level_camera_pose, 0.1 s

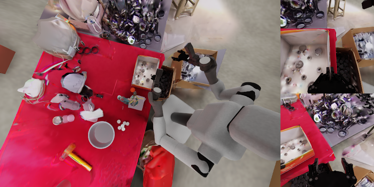R 302 924 453, -60 59 55, 68 1 73, 70. L 151 1029 310, 16 64 75, 98 0 -21, 4. Camera 1119, 0 99 13, 100 0 0
R575731363440559555568501573070 L538757327516564575598500479004

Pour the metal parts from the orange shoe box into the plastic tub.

R575731363441559555568501573070 L538757327516564575598500479000
